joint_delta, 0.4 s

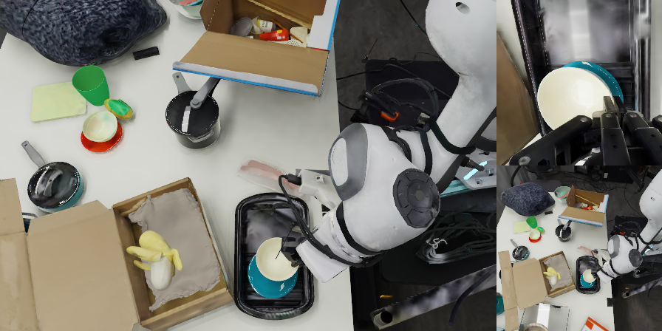R joints 14 8 21 -148 -65 164 9, 381 291 64, 35 0 -94, -94 5 -35, 5. Camera 438 498 854, 6 -46 -89, -100 -7 -3

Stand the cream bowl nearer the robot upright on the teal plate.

R505547489537444510527495
